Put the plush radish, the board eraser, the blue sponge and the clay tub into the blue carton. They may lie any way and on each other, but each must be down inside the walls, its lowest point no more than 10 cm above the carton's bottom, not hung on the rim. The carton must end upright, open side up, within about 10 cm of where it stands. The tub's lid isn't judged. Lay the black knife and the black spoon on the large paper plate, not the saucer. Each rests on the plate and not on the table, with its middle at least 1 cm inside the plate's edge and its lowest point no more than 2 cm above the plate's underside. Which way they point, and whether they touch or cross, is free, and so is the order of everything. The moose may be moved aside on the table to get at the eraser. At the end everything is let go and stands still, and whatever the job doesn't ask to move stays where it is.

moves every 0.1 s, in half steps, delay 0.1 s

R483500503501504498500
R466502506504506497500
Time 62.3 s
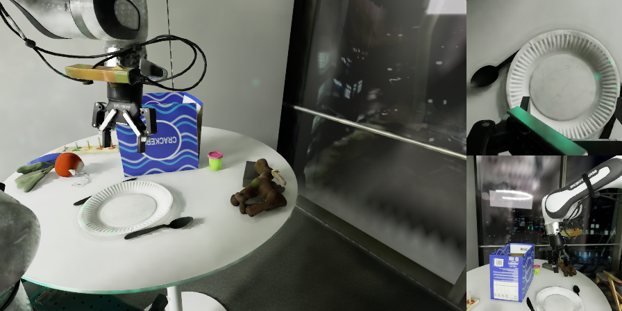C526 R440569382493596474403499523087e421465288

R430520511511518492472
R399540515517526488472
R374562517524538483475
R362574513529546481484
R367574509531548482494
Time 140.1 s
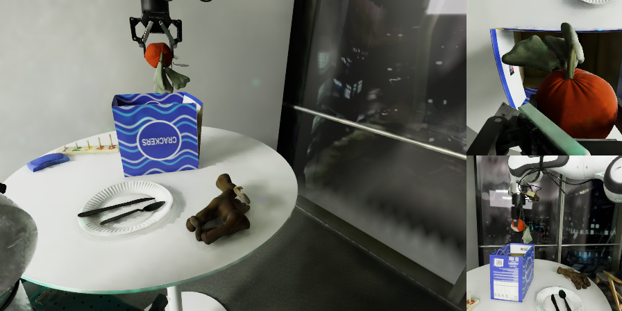C526 R446523452500600499405500468074e434476335

hold
hold
R499498497
hold
hold
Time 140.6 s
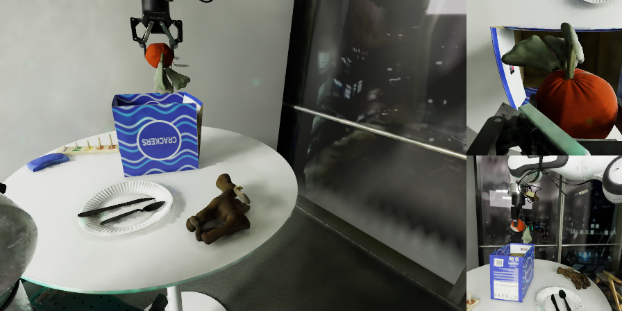C526 R446523452500600499405500468073e434476336

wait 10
R495510515
R488520534
R484554546
R484586555
R488620552
R491644540
R494656526
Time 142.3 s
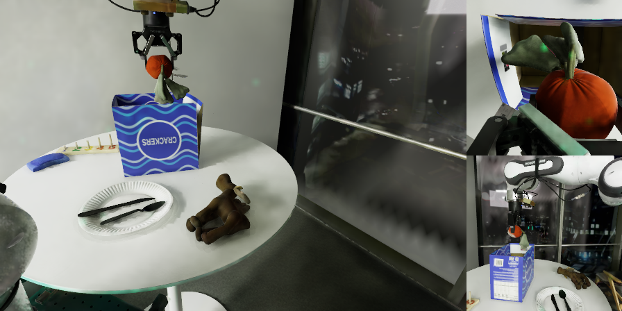C526 R444537457499600498406499467073e435478340

R497656514501504498490
R500652509
R503650508
R503648508502504496490
R505646509502504496490
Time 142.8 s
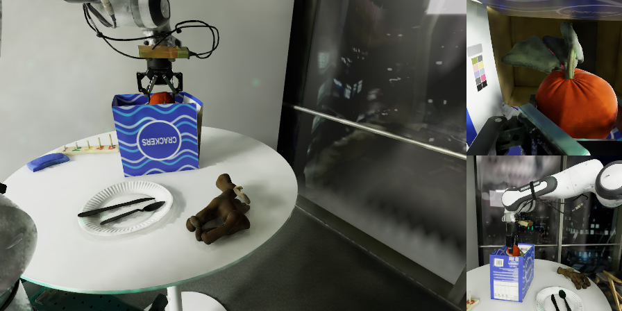C526 R443566458500600496406498466073e436480342

R504630511504506497490
R503614512504506497490
R505588513504506497490
R504568515505506498490
R503542517505504498490
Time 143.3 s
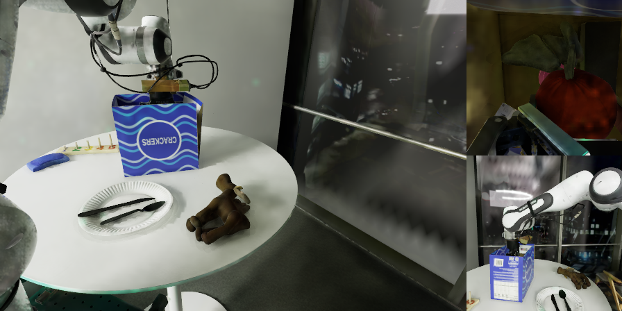C526 R444586457500600494406499466073e438483346

R503524517505504498490
R503512517505504498490
R504508515505506498490
R504508515505506498514
R503508512503504499514
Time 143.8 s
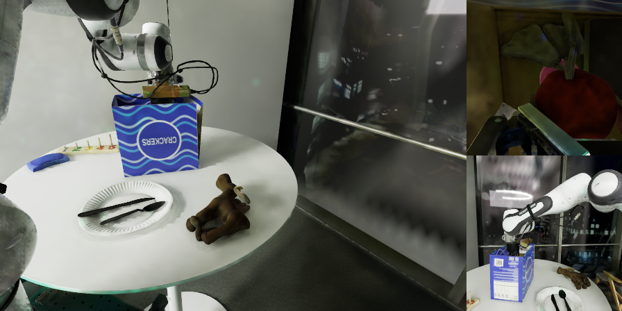C526 R444588458501600496406499467073e438484347

R500508509503502499514
R497506505500502500509
R498502504
R499500502
hold
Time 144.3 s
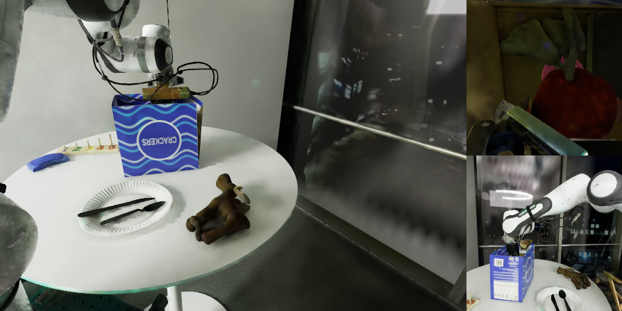C526 R444589459501600496405500469087e438484347

hold
hold
hold
hold
hold
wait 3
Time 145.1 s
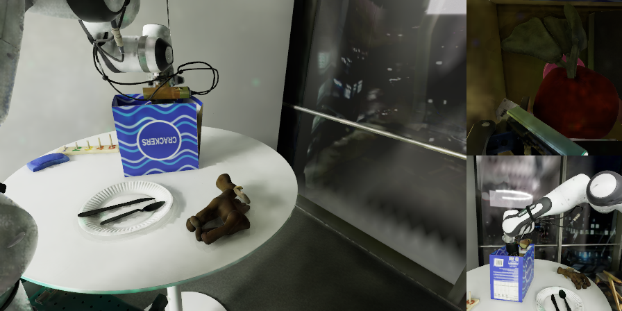C526 R444589459501600497405500469087e438485347

hold
R497500496
R497498496
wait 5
R498464499
R498428499
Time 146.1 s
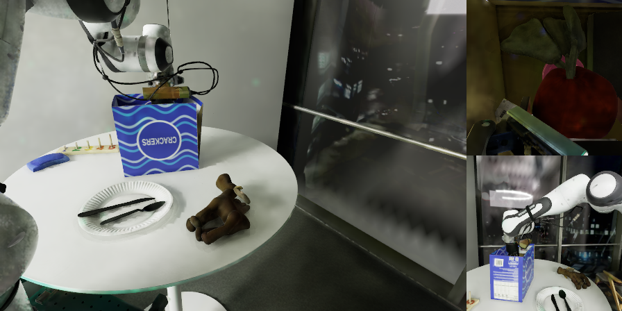C526 R444589459501600496405500469087e438484347

R496378498503502499500
R494338495505506498500
R474322485509514495500
R453320477512522495500
R419352465512528493492
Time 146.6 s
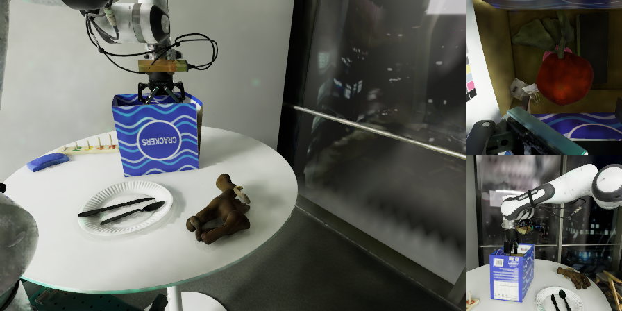C526 R442562460502600499404502474087e435480341

R397382456512530493492
R369428445515536492494
R354462435518540491500
R345500429520544492500
R346524432523544489500
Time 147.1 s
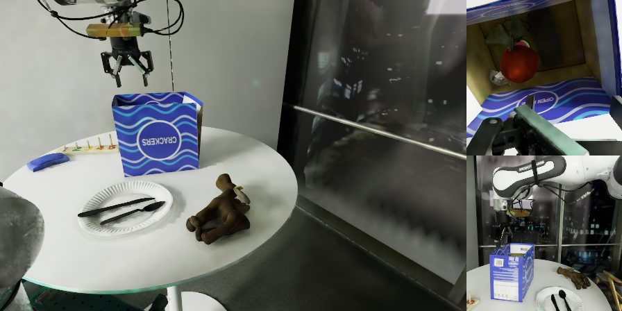C526 R419545454505600506400506493079e427473331

R354546435526546488500
R360560441530546488500
R364572445532546489500
R367580449533546492500
R367588453532544493500
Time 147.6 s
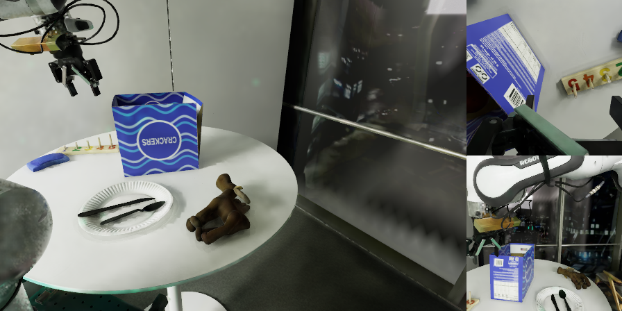C526 R386553444514598516403510523079e419470323

R369592458530540497500
R368600469530538499500
R366608477529534501500
R372614489525530503500
R376616495522526504500
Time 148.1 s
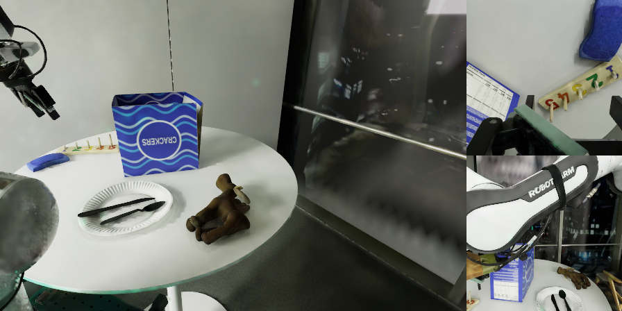C526 R358572435524593528414507551079e412472328

R397604506518518504500
R413588513515514505500
R444556519511508505500
R468530520506502505500
R484510519506500505500
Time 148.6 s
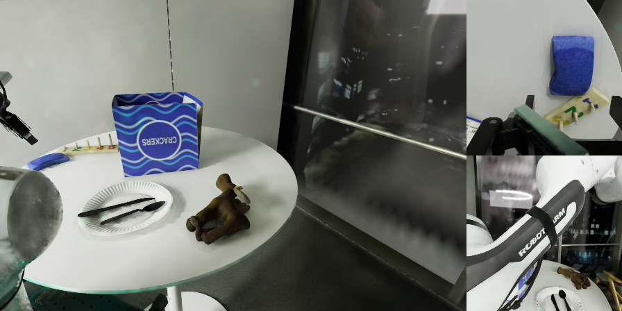C526 R344587434527591532420503560079e406479337

R490500515505498504500
R493500510505498503500
R492502507505496503500
R494504504
R496506500
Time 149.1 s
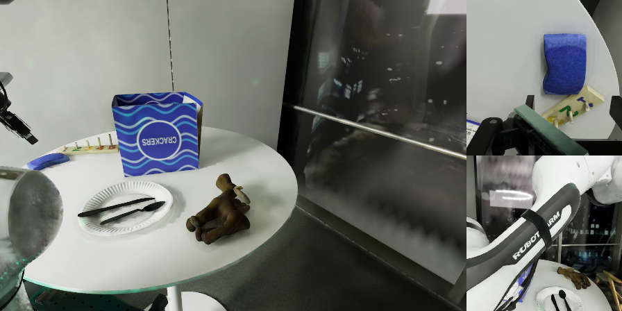C526 R343586436525591534420500559079e406480338

R499506497
R503504495
R504502495
R504500495
R504498497
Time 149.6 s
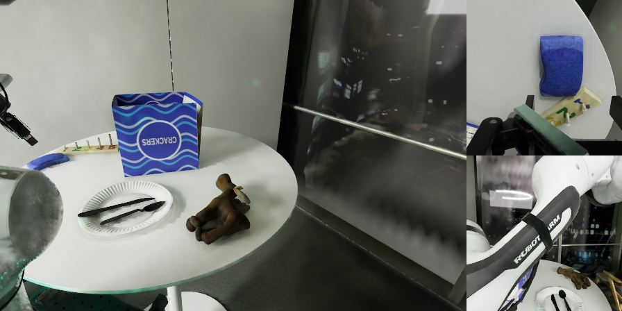C526 R342588436525591534419500559079e405480339

R504496497
R503494499
R503494499
R503494499
R503496499
R503498499
hold
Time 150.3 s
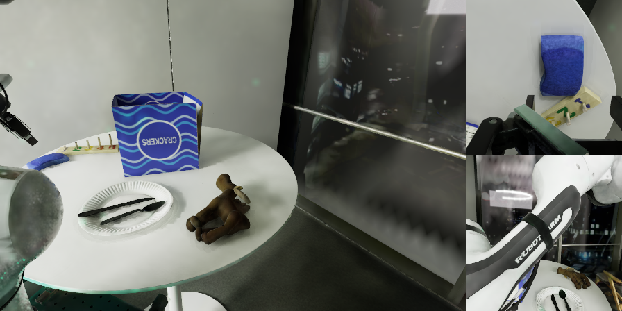C526 R342587436525591535419500559079e406480338

hold
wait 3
R500536500
R499572502
R496602503
R493618505497498501500
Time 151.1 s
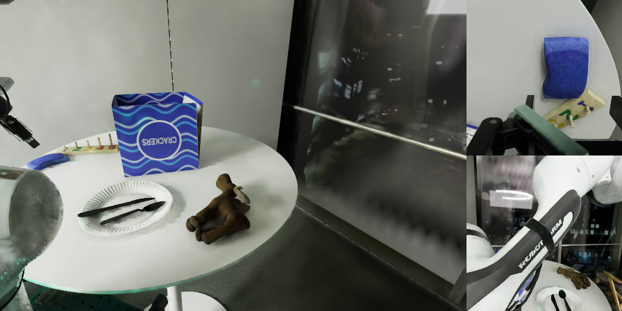C526 R344593435525590535419500559079e405481340

R488608505
R488590507
R487556509
R487530509
R486512511
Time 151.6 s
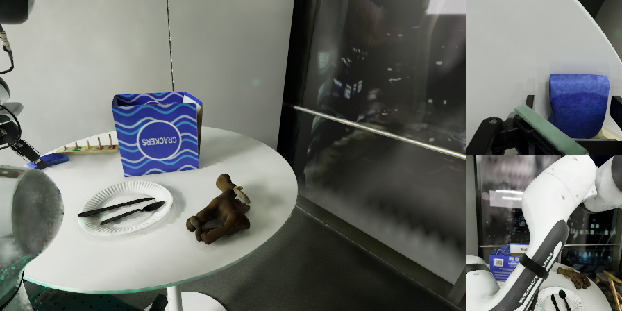C526 R344608435525591534419501558079e403485345

R486504511
R488504512502500501460
R488504512502500501460
R489504513502500501460
R491506509500500500460
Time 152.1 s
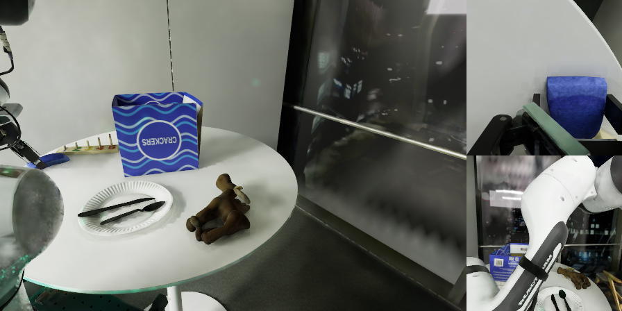C526 R343607435525591535418500558058e403486346

R495508506500500500460
R496506503500500500460
R499504502500500500460
R500502500500500500460
hold
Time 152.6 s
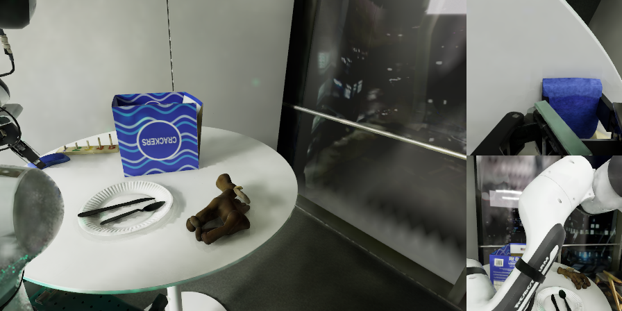C526 R342608436524590535418500558051e403486346

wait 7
R501474498
R501446498498498499490
R516402499497492496490
R536362495495486493490
R568334493490478488490
R594324490489472486490
R617330484486466482490
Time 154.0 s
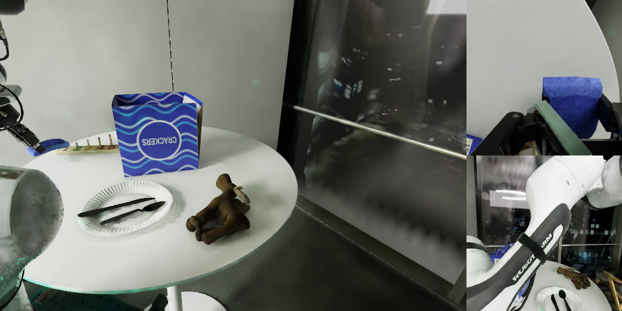C526 R345592440523590536415501553051e406481341

R629344476485462481490
R635356470483458481490
R637364469482456482490
R638370467477452489490
R640376468470450494490
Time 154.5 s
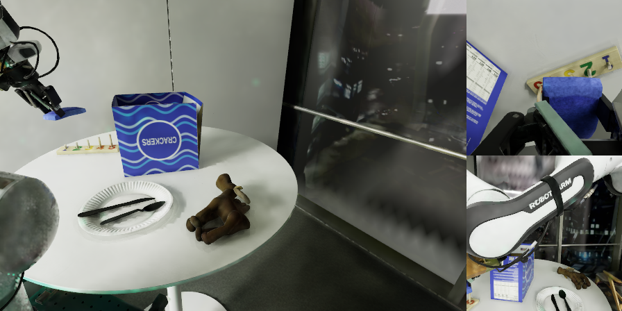C526 R365564443522591535406510532051e414471325

R644382470466450501490
R645386473463448508490
R642392478462448515490
R637396484460446518490
R636408490462448524490
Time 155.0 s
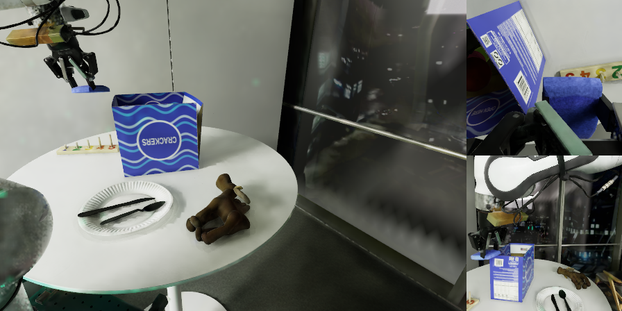C526 R397541442509598519400509499051e421467315

R634420494465450527490
R629442500469454527490
R621464508473458527490
R598488510480466523490
R575504510484472519490
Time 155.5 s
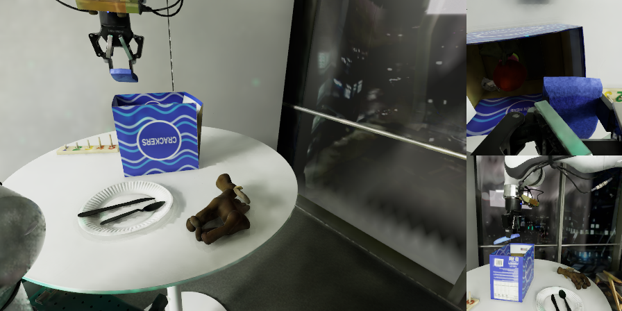C526 R423532442495600503403496478050e426468320

R538502505489480514490
R507494499493484510490
R487486494496488509490
R482480491498490508490
R481480489499490506490
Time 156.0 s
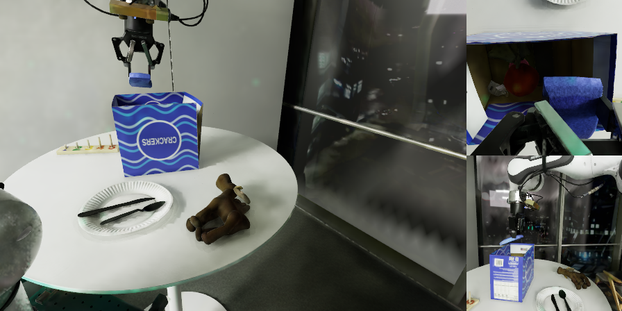C526 R432535444491600497404491472050e430471327

R484482488499490506490
R487484489497492505490
R494490490
R501494494
hold
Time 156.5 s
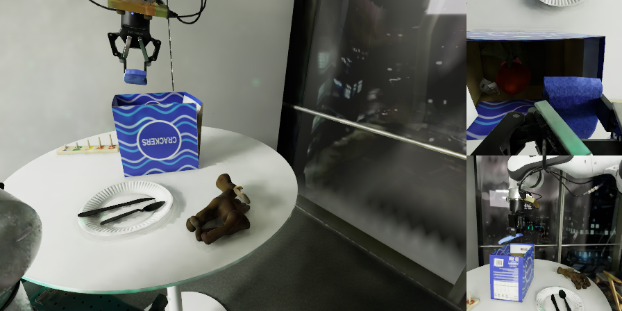C526 R430532443488599496406488468050e430471327

hold
hold
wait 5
R500528500
R499552502
R499598502496498498490
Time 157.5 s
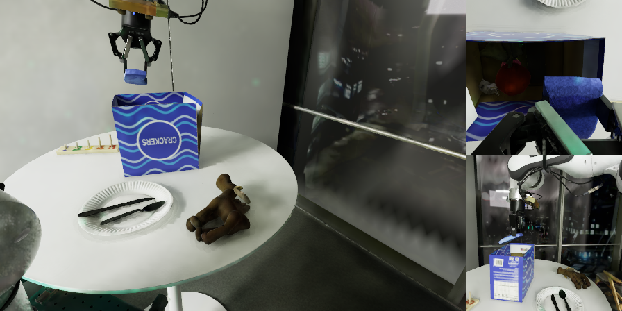C526 R430533442488599495406487468050e430471327

R499632506497498496490
R501658507492498494490
R504670506488498492490
R507672508487498489490
R505670512487498489490
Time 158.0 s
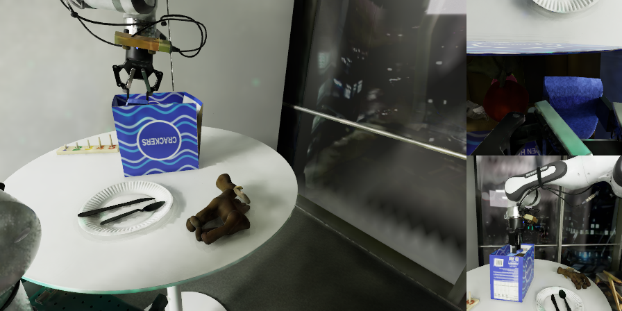C526 R430560441488598486407484468050e431474332

R505650513490498488490
R502630514495500488490
R502600514498502490490
R500578513500502491490
R501548512503502490490
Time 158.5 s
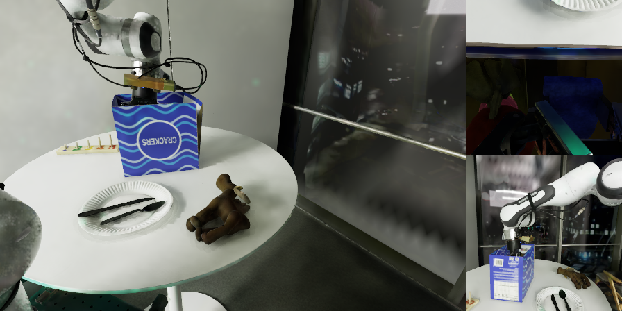C526 R430582441490597478407483467050e434479341

R503526512504502491490
R501512512504504491490
R502506510504504491490
R502506510504502491520
R502506510504502491520
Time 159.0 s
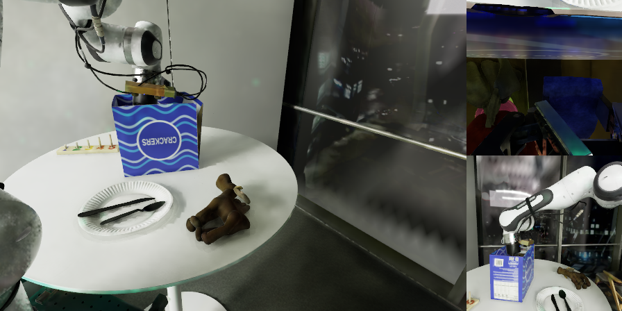C526 R430586441491597478407484468050e434481343

R501506507504502493520
R502506505503502495514
R504506502501502498505
R505504498
R505502498
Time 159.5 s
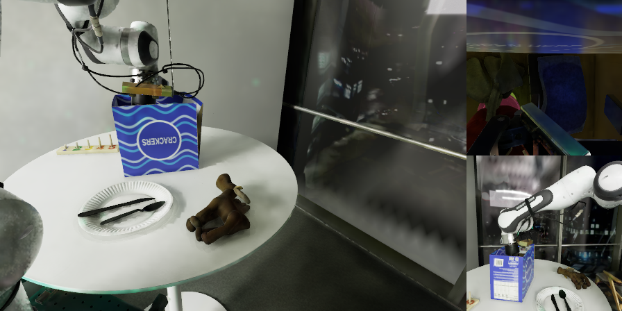C526 R430587442494598479406488468070e433481343

hold
hold
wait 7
R498466499
R499434497
R499384493503498499500
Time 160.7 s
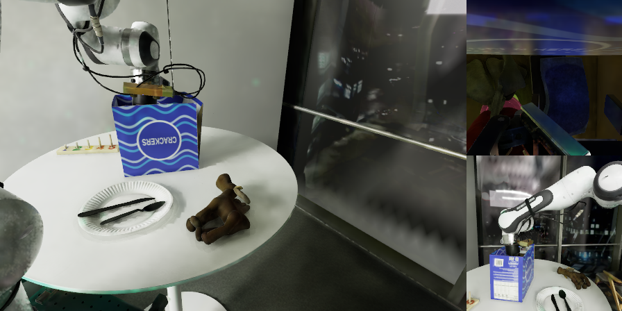C526 R431586443494598480406488469070e433479341

R501346485504498500500
R501322476512498497500
R502314468520498496500
R505326462522498495500
R506342456522498495500
